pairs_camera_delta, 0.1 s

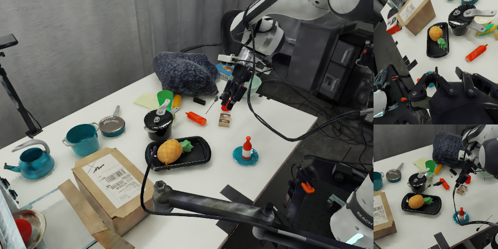R 156 -74 1005, -42 88 22, -19 -32 93, 59. Camera 747, 0 -77 -64

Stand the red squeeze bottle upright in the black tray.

position x=-33 y=-17 z=+50 rotation rx=-0.1 ry=+14.7 rz=-2.1 grip=-1
